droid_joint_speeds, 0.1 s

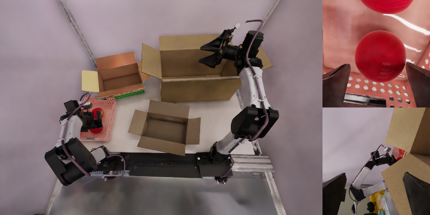R joints -11 95 97 -14 -75 62, 396 -207 420, 44 90 -6, 23 -18 -96, 87. L joints 29 67 38 -39 5 16, 194 408 64, 38 9 -92, 21 -98 -1, 86. Camera -128 -5 838, 50 -1 -87, -2 -100 -1

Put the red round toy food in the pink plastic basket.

[0.00, 0.00, 0.00, 0.00, 0.00, 0.00, 0.00, -0.01, -0.06, 0.82, -0.88, 0.04, 0.03, 0.00]
